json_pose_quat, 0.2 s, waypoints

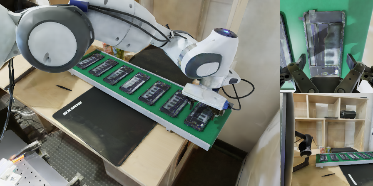R 664 -358 61, -2 -1 -100, -4 -100 1, 88. Camera 102 -468 646, 60 44 -67, 59 -81 -1
{"arm": {"position": [0.664, -0.358, 0.061], "rotation": [0.005, 1.000, -0.021, -0.009], "gripper": 0.088}}

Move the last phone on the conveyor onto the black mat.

{"arm": {"position": [0.669, -0.355, 0.058], "rotation": [-0.003, 1.000, -0.013, 0.001]}}
